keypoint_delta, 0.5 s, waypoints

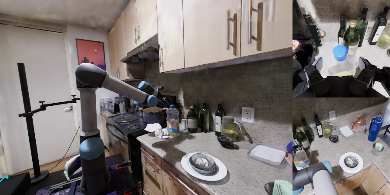R 175 165 1013, 71 58 41, 50 0 -86, 74. Camera 468, -1 10 99, 100 6 0

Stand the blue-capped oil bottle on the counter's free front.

R548538529497500505502500498
